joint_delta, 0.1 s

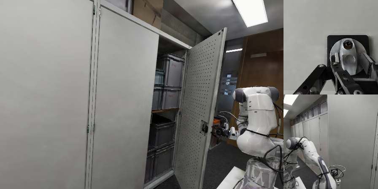R joints -44 19 -26 -137 87 79 116, 397 -294 450, 89 46 1, 0 1 -100, 44. Camera -48 903 835, 80 -59 -9, -58 -81 9

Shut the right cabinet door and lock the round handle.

R544449525438559565486501
